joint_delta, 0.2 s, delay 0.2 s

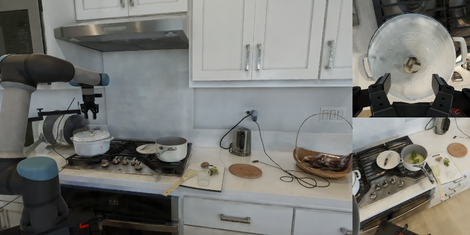R joints -128 -71 76 -96 -90 16, 282 582 293, 1 0 -100, 59 -80 0, 60. Camera 52 -829 512, 54 82 -17, 84 -55 -1

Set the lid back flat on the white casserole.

R500498496503500500500
